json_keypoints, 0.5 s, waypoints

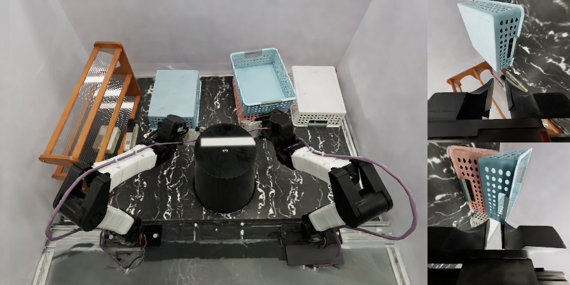R 405 -209 154, 91 13 -39, 38 8 92, 27. L 371 201 132, 81 2 -59, -59 1 -81, 25. Camera -180 4 940, 51 2 -86, -1 -100 -2
{"right": {"points": [296.0, -225.4, 200.7, 396.4, -211.3, 132.5, 414.3, -207.6, 175.4]}, "left": {"points": [273.9, 198.6, 202.9, 357.7, 200.9, 114.1, 384.4, 200.6, 150.9]}}

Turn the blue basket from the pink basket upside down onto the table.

{"right": {"points": [301.8, -221.5, 212.9, 406.2, -205.8, 151.4, 421.4, -203.1, 195.3]}, "left": {"points": [274.0, 198.6, 203.2, 357.6, 200.9, 114.0, 384.7, 200.7, 151.5]}}
